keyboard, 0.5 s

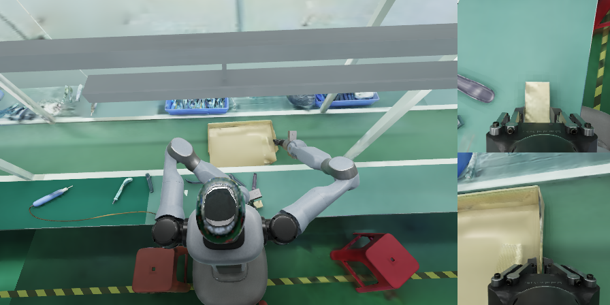R 288 1289 765, -26 74 62, 97 22 13, 10. L 128 1281 317, 32 94 9, 27 0 -96, 40. Camera 1304, -2 89 46, 100 2 0

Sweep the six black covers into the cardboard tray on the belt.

R> x10 L> d28 r2 w62 i3 e1 j1 x40
